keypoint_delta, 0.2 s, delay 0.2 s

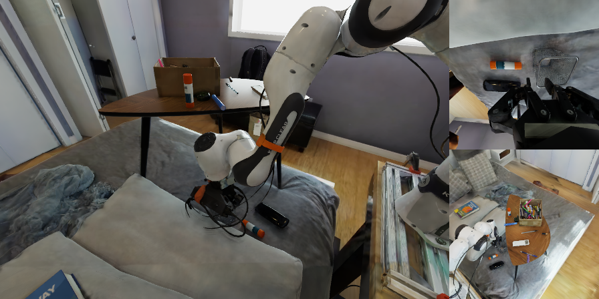R 43 593 463, 26 95 16, -79 11 61, 34. Camera 241, 2 58 81, 100 -3 0

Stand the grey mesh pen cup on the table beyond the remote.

R506550509499501500490501503
